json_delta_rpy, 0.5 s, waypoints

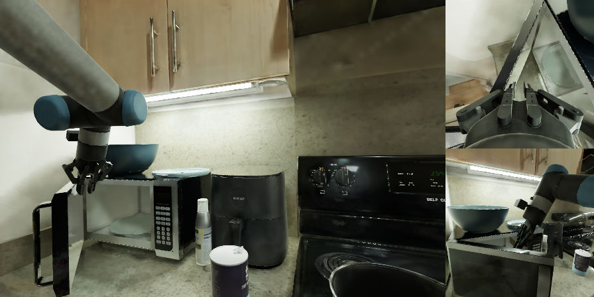R 462 345 215, 11 41 -91, 96 -27 -1, 19. Camera 22 -299 326, 92 39 0, 39 -92 -3

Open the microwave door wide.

{"arm": {"position": {"x": -30.2, "y": 18.6, "z": 0.5}, "rotation": {"roll": 0.0, "pitch": -0.1, "yaw": -0.1}}}
